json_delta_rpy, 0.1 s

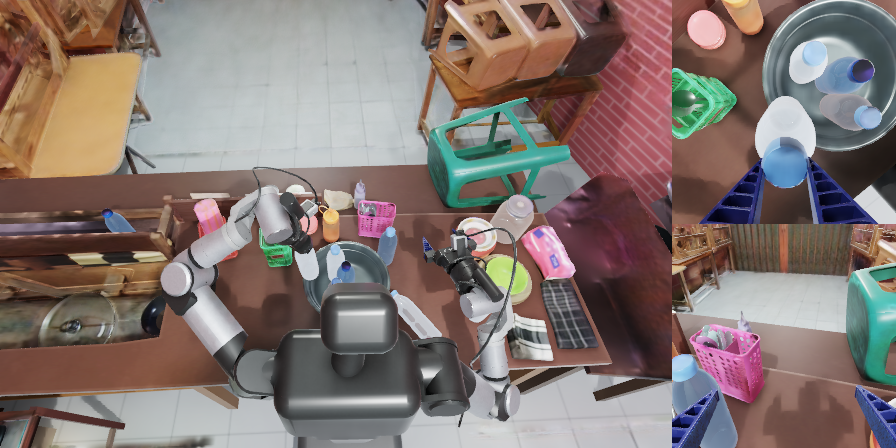R 444 -322 275, 94 25 -24, 26 -96 0, 103. L 370 124 358, 24 -19 -95, -62 -78 -1, 33. Camera -159 10 1339, 52 1 -85, -2 -100 -2

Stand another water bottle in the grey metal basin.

{"left": {"position": {"x": -0.3, "y": -3.3, "z": -2.1}, "rotation": {"roll": 0.2, "pitch": 0.5, "yaw": 0.0}, "grip": 0.14}}
